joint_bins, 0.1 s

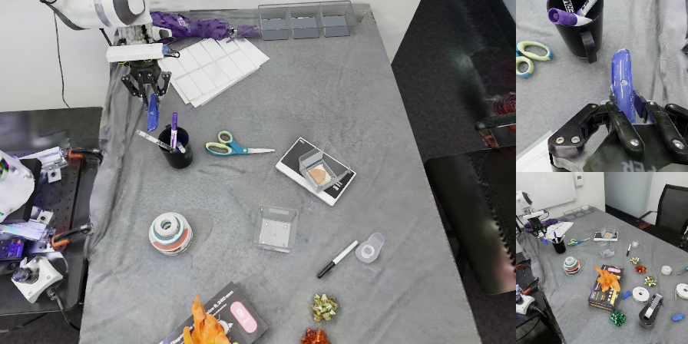R joints 18 28 27 -128 -43 120 -13, 354 236 80, 2 -55 -83, -100 0 -3, 32. Camera 609 -408 894, 3 45 -89, 100 -7 0

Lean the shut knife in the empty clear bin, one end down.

128 128 128 128 128 128 128 1
